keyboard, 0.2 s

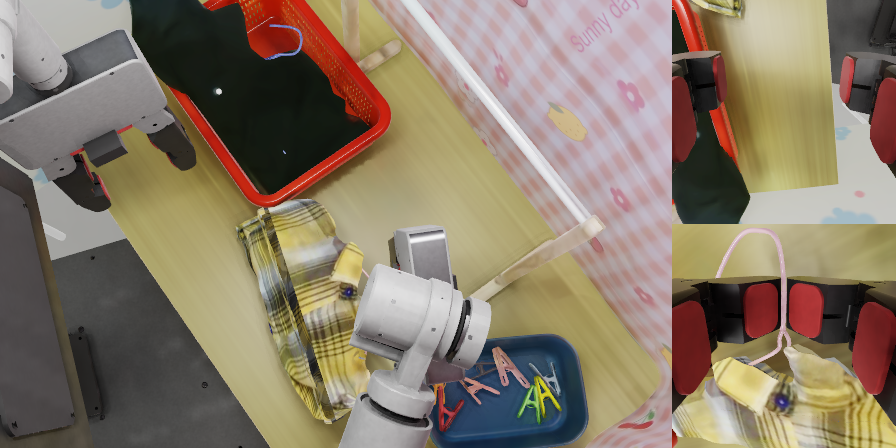R 103 1078 134, -3 98 22, 13 22 -97, 2. L -273 962 269, 4 100 -8, -91 0 -41, 106. Camera 1187, 0 98 20, 100 0 0

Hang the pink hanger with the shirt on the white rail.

R> r3 x2
